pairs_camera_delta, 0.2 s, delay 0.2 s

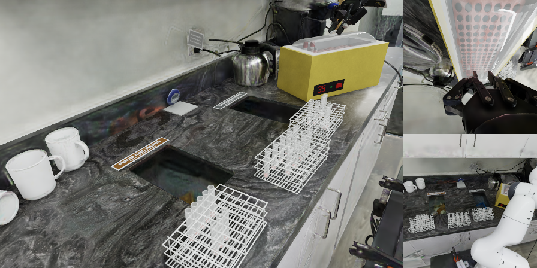R 486 -374 998, -48 84 23, 36 44 -82, 35. Camera 414, -7 -87 -49

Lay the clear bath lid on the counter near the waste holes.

position x=+1 y=+0 z=+2 rotation rx=+0.3 ry=+0.3 rz=-0.1 grip=-35
